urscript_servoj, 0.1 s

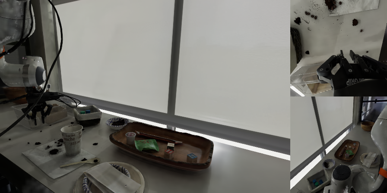R joints 29 29 15 -123 -13 155 -24, 405 429 72, 3 9 -100, -98 21 -1, 32. Camera -5 -461 419, 84 49 -23, 51 -86 3
servoj([0.5132, 0.4992, 0.2697, -2.1409, -0.2199, 2.7115, -0.4238])
rq_move(162)

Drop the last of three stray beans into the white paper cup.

servoj([0.5583, 0.6111, 0.2437, -2.0145, -0.2358, 2.6969, -0.3917])
rq_move(163)
